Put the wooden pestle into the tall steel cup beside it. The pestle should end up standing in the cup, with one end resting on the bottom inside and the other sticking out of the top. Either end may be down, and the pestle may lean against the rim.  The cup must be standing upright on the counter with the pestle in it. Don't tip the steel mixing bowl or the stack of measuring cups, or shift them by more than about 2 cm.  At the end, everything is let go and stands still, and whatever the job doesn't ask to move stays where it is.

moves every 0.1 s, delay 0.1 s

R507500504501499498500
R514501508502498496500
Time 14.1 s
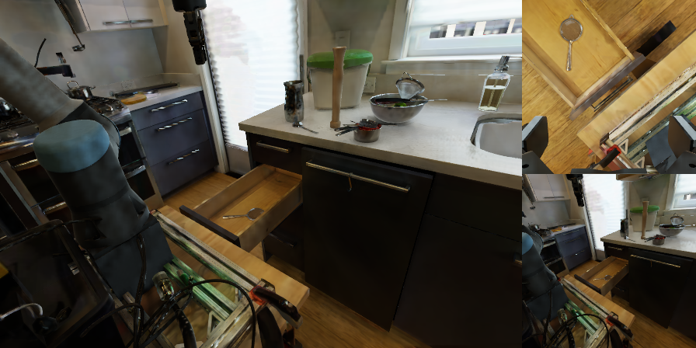C530 R460514420501600499514499401085

R532502518504495492500
R547504527505492488500
R566506539508489483500
R580507547509486479500
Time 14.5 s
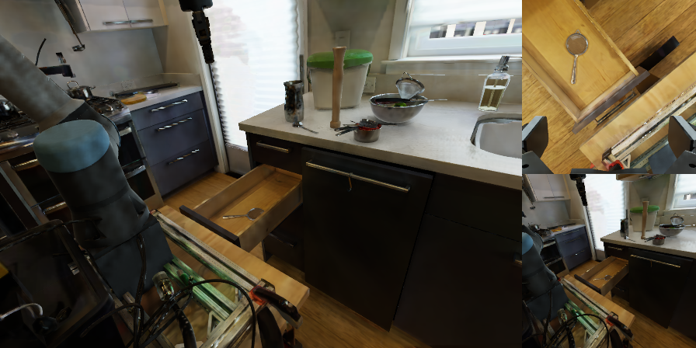C530 R468515425508600503518501402085

R590508553511484476500
R596508556511483474500
R599508558512483473500
R600508559512483473500
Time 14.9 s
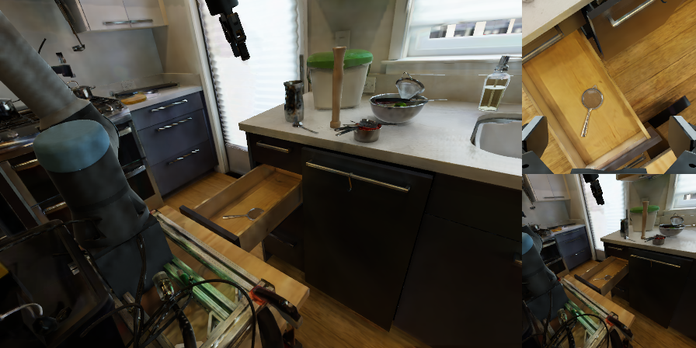C530 R491516437528595514532505405085

R600509559512483473500
R600509559512483473500
R599508558512483473500
R598507557511483473500
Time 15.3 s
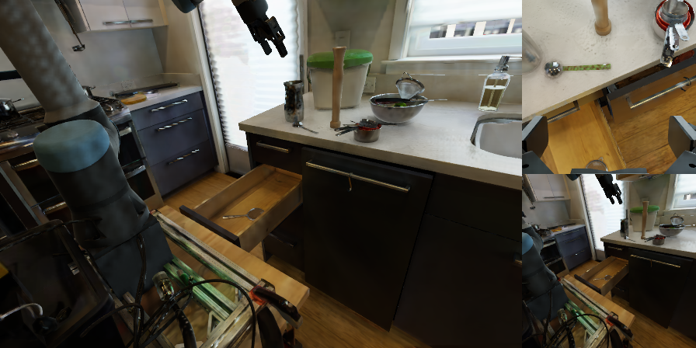C530 R515517452545584529546505411085

R589507552510485476500
R581506546509486478500
R565506537508489482500
R552505530506491486500
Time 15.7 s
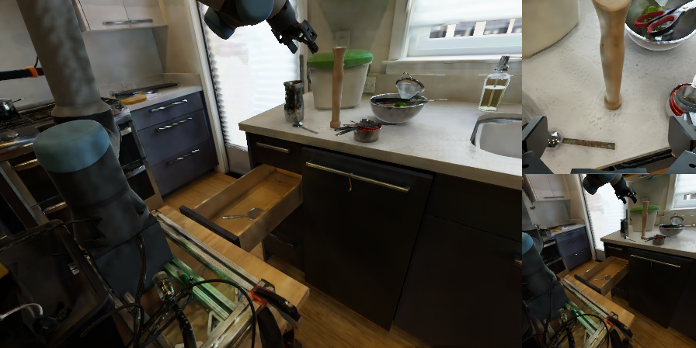C530 R537518464557571542558502418085

R535504520504494491500
R521503512503497494500
R512503506501498497500
R506503502
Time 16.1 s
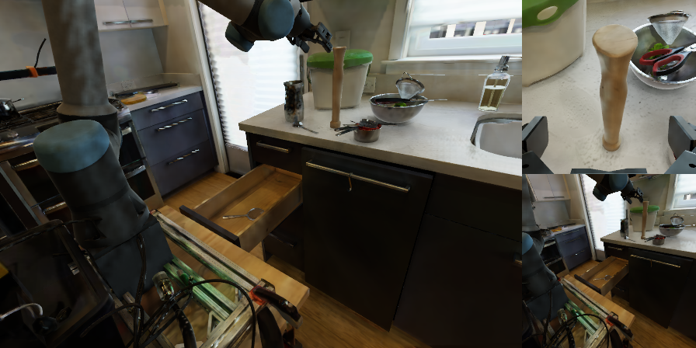C530 R545519469560565547562500421085

R503502501
R502502500
R501502500
hold
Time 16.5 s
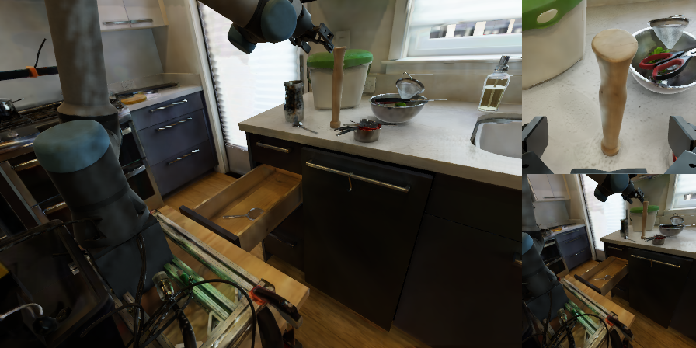C530 R546519469560564547562500422085

hold
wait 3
R505503503501500499500
R511506506
R523514515503500497500
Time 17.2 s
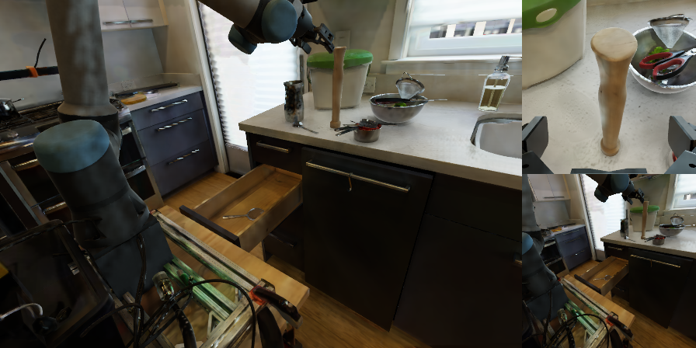C530 R546520469560564547562500422085

R533521522504500495500
R540527528505500494500
R543531532506500493500
R538529530505500494500
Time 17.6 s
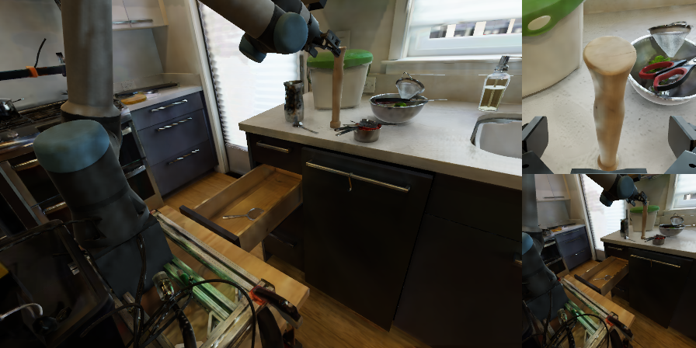C530 R555525474563560549562500421085

R532526527505500495500
R524520522503500496500
R518515517503500497500
R511510512
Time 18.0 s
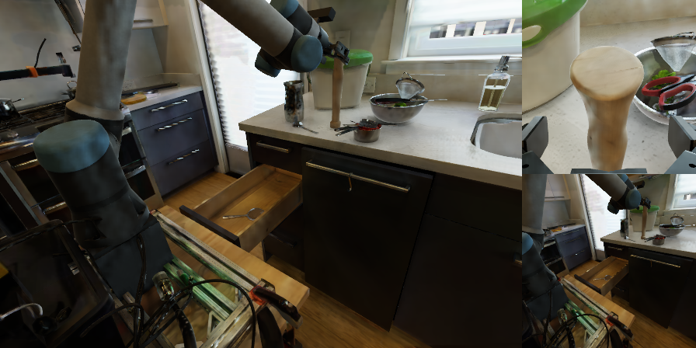C530 R562531480565556551562500421085

R507506508
R503503505
R501502503
R500501502
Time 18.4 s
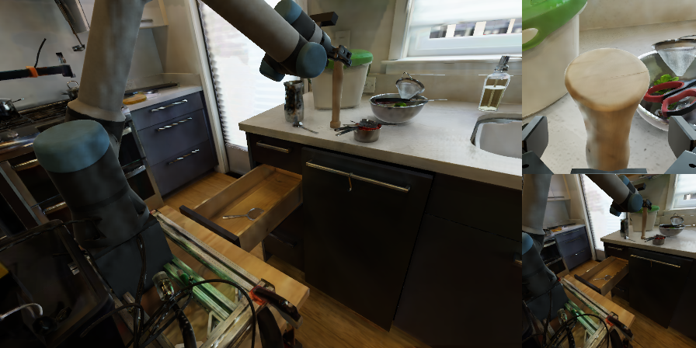C530 R564532481566555552562500421085

hold
hold
hold
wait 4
R500500500500500500460
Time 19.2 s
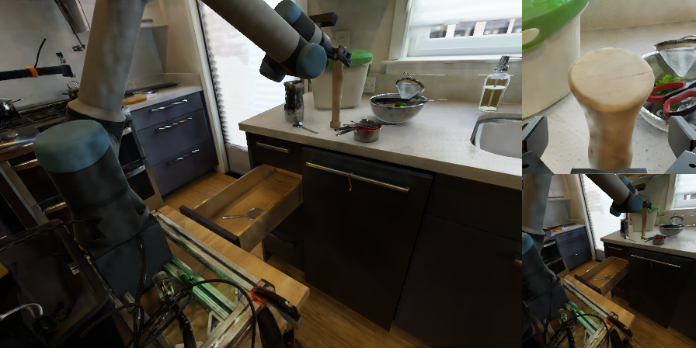C530 R564533482566554552562500421085

R500499500500500500460
R500500500500500500460
hold
R500500500500500500460
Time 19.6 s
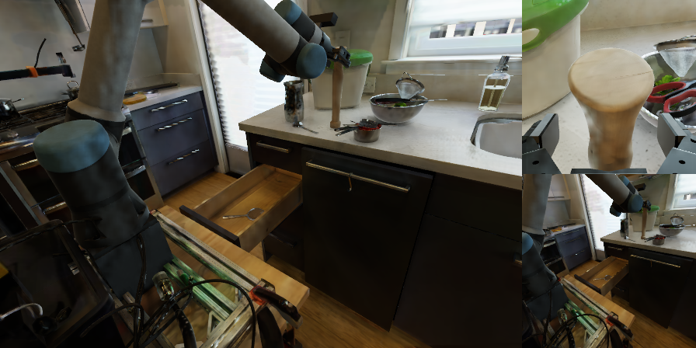C530 R564532482566554552562500421055

R500500500500500500460
R500500500500500500460
R500500500500500500460
R500500500500500500468
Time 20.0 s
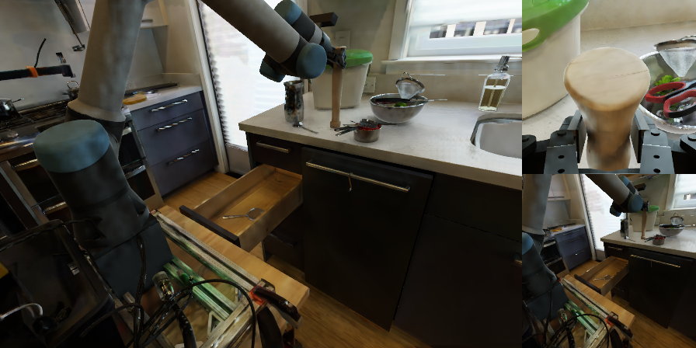C530 R564532482566554552562500421032

R500500500499500500468
R500493500500500500468
R500486500
R500471499
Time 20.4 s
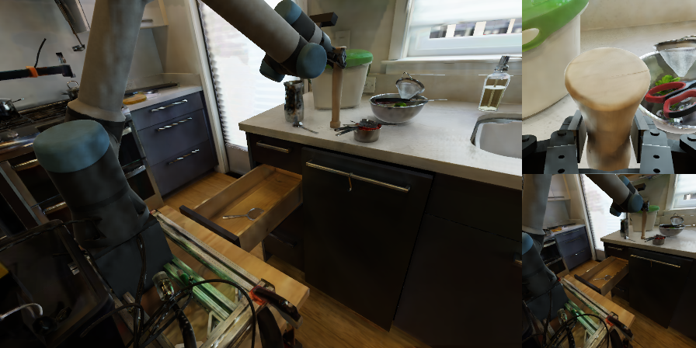C530 R564532482566555552562500421032

R500455499
R500436499
R500421500
R500411499
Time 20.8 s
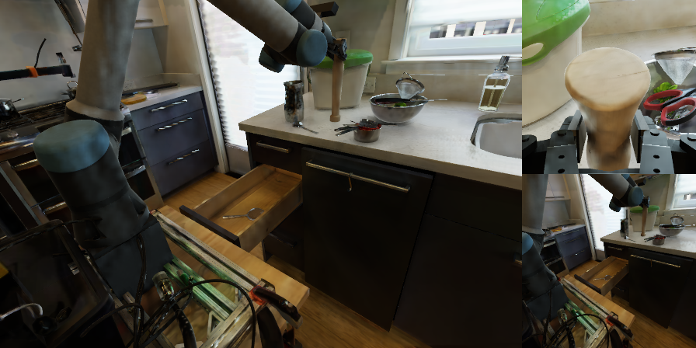C530 R564522482565555552562500421032

R499406499
R497409501
R495414503
R482426516
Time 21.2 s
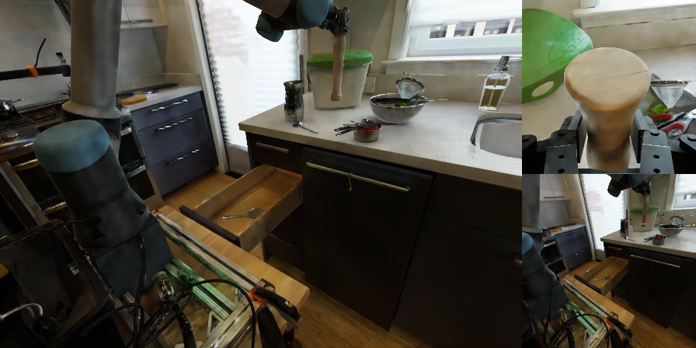C530 R564502482565555552562500421032

R470436528
R456451542
R446463553
R439476559
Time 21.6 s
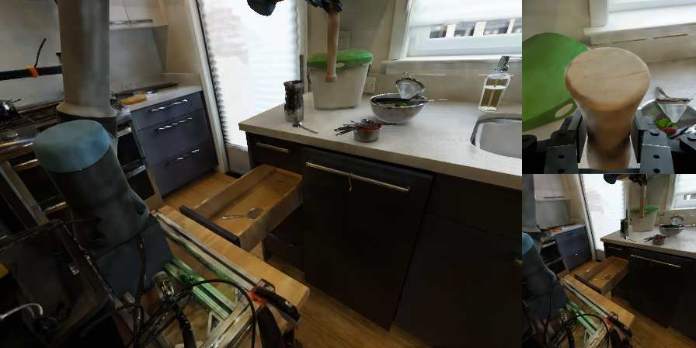C530 R557489490565555552562500421032

R436484562
R438491560
R442495557
R449499550
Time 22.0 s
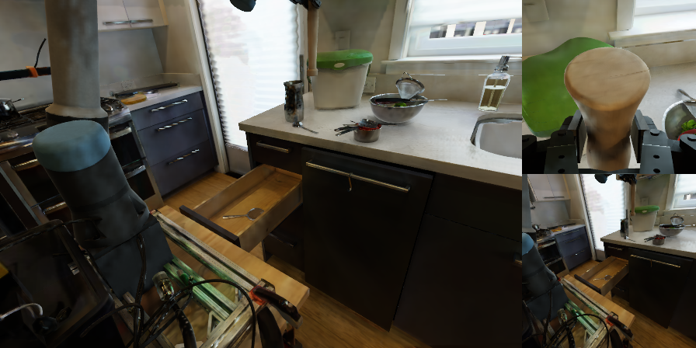C530 R542485505566555552562500421032

R456502543
R465503535
R472503528
R482502519
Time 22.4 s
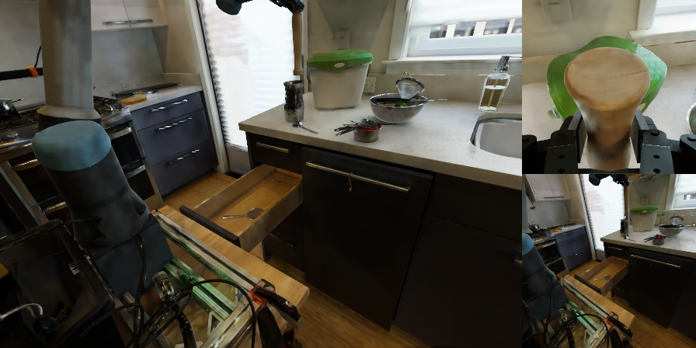C530 R532486515566555552562500422032

R489501511
R494500506
R497500503
hold
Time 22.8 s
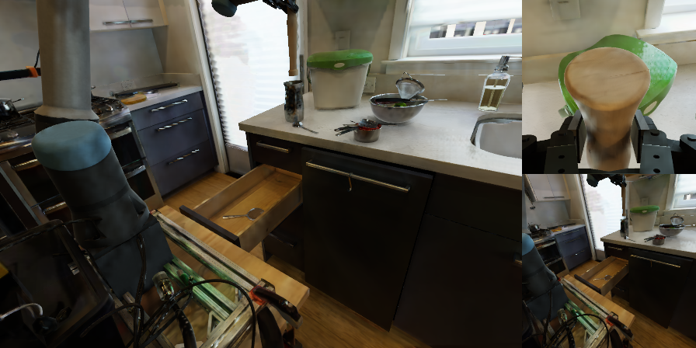C530 R529487518566555552562500422032

hold
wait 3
R500505499
R499510498
R499524498
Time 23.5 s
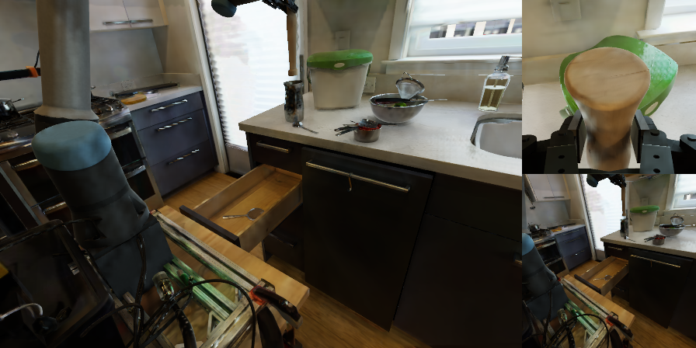C530 R529487518566554552562500421032

R499536498
R500552498
R500563498
R500572498
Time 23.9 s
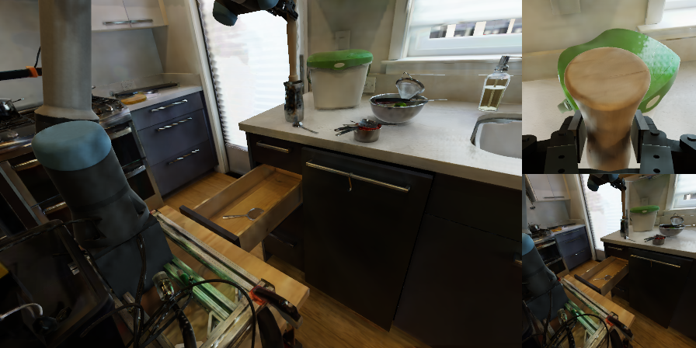C530 R529494518566554552562500421032

R500577499
R500577499
R500575498499500501490
R500566498
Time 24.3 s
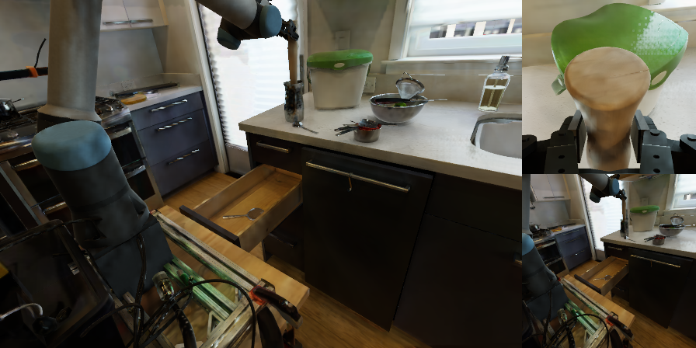C530 R529511518566554552562500421032

R500557498
R500545498
R500535498
R500526498
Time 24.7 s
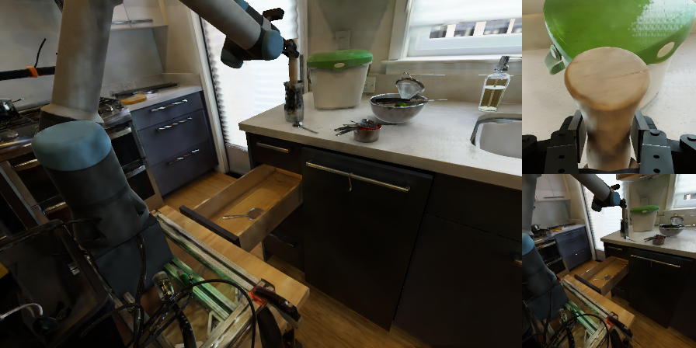C530 R529525518566554552562500421032

R500520498
R500514498
R500510498
R500507498
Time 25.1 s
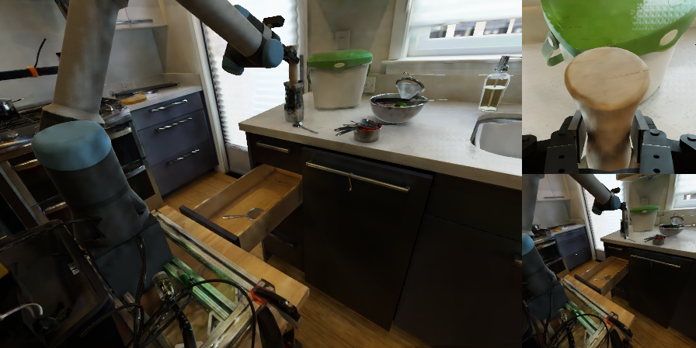C530 R529529518566554552562500421032

R500505498
R500504499
R500502499
hold
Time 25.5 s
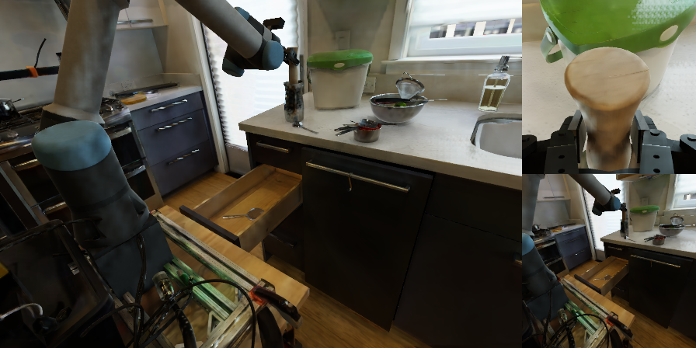C530 R529531518566555552562500421032

hold
hold
R500499500500500500540
R500499500500500500540
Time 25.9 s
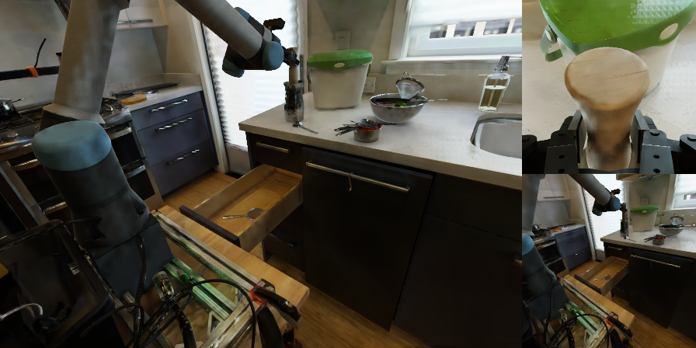C530 R529531518566555552562500421032

R500499500500500500540
R500499500500500500540
R500499500500500500540
R500498500500500500530
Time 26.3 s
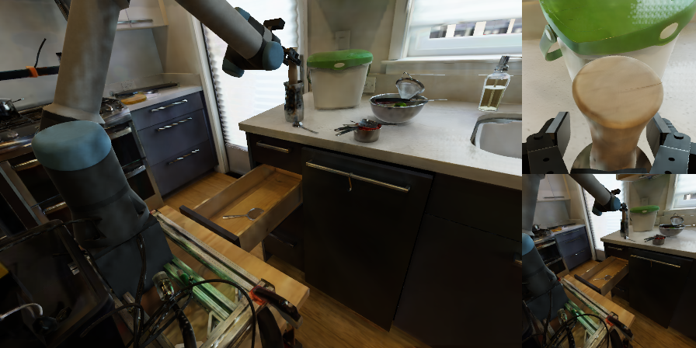C530 R529531518566555552562500421070

R496495497500500500515
R492491494500500500513
R481482485500500500506
R472475478
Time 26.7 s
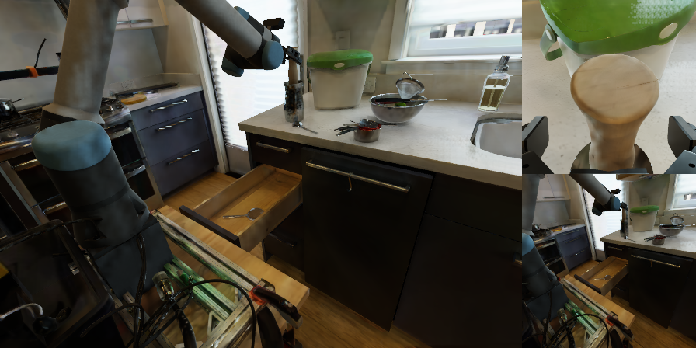C530 R528530517565555552562500421085

R461466470
R453460464
R452459463
R453461464
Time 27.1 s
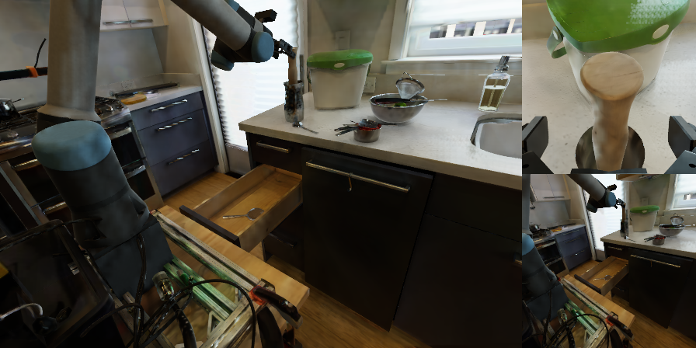C530 R520523511565555552562500421085

R460467469
R467473474
R477481483
R485488489
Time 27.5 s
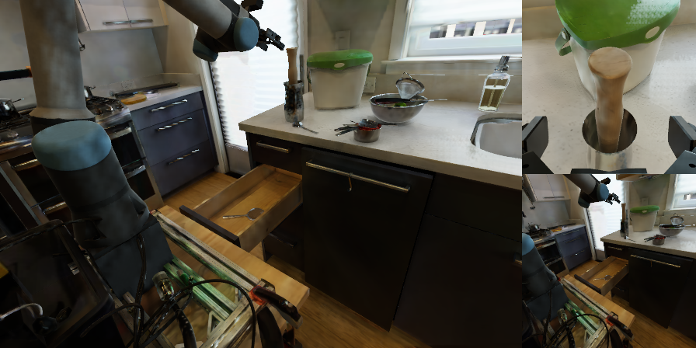C530 R510514502565555552562500421085

R491493494
R495496497
R497498499
R497498500
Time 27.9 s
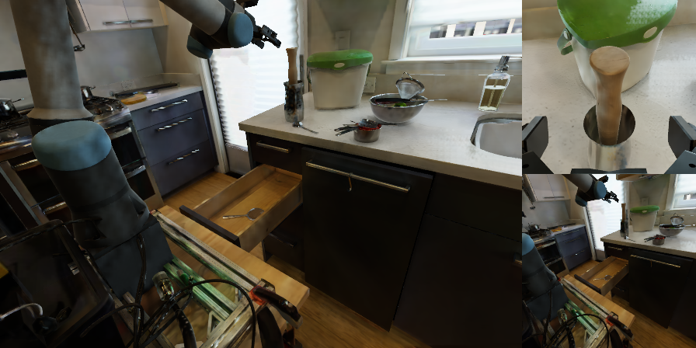C530 R508513501565555552562500421085

R498499500
hold
hold
hold
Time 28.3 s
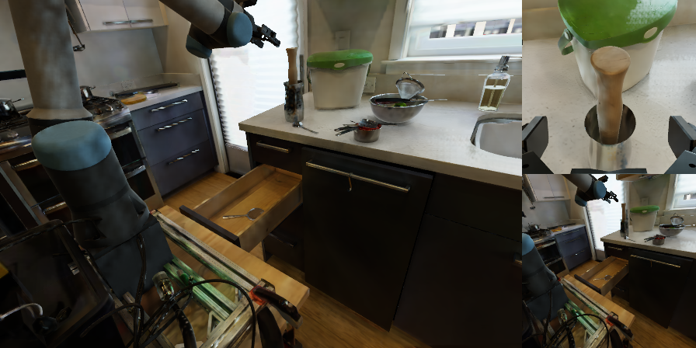C530 R508513501565555552562500421085

hold
hold
hold
hold
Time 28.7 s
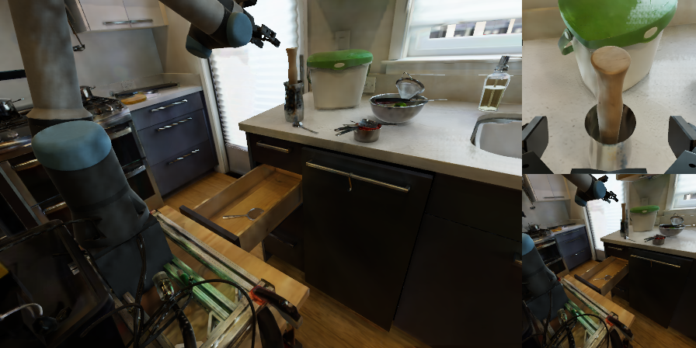C530 R508513501565555552562500421085

hold
hold
hold
hold
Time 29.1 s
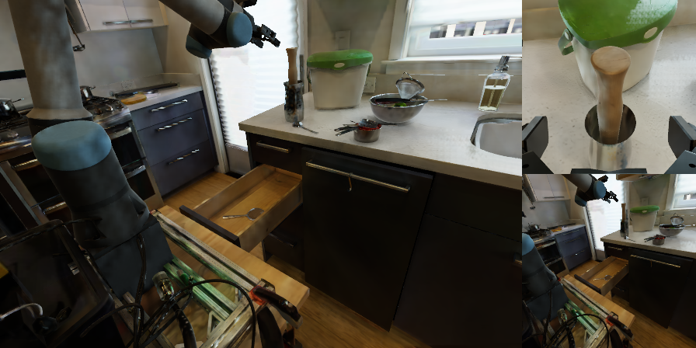C530 R508513501566555552562500421085

hold
hold
hold
hold
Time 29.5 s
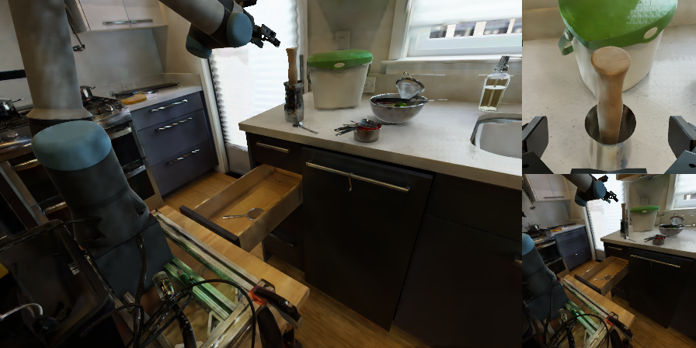C530 R508513501566555552562500421085

done
